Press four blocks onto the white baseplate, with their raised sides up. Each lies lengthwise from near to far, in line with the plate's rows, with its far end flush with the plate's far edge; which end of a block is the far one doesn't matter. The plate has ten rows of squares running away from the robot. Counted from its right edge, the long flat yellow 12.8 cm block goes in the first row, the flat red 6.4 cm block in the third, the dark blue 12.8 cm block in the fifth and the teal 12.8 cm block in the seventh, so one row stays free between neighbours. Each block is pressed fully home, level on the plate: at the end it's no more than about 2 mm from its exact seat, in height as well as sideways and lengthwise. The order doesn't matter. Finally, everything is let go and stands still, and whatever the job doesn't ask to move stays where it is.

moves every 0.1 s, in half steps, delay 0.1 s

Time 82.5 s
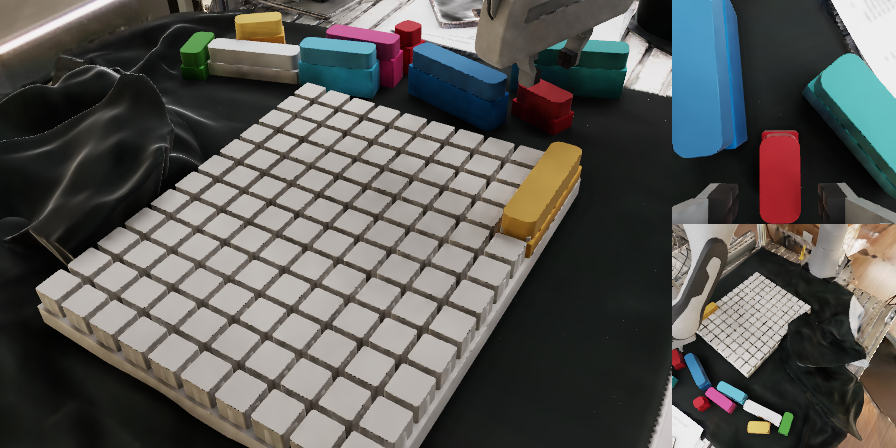C540 R554592417499600503582499558046e478494335

R500484500
R498492500
R496498500
R496500500
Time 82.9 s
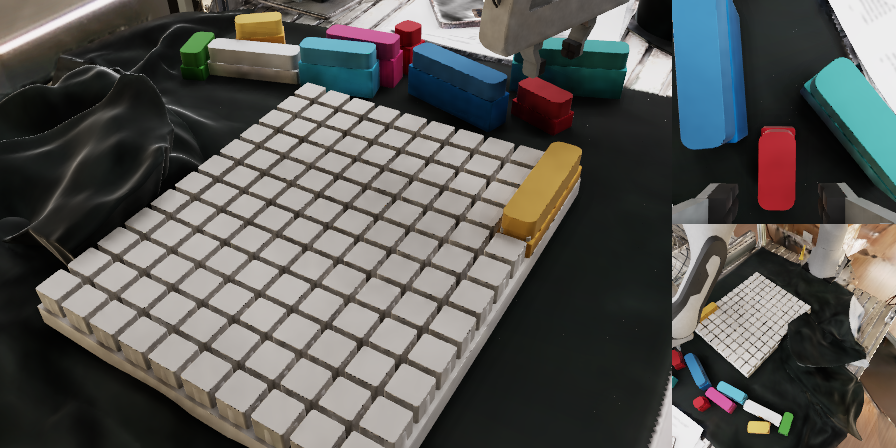C540 R555589417500600500581500559046e478494335

R496500500
R496500500
hold
hold
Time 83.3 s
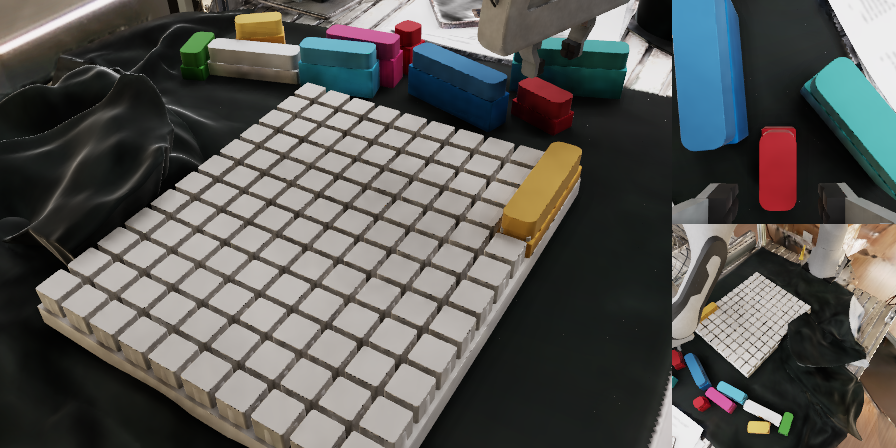C540 R554589417500600500581500558046e478494335

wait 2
R500500496
R500500496
R500518496
R498532498
R500542500
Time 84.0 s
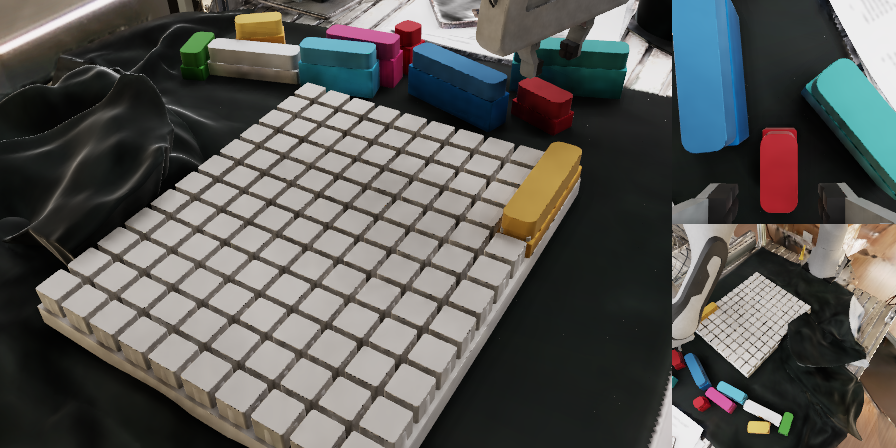C540 R554589417500600500581501558046e478494336

R502540504
R503540506
R507534509
R509530511
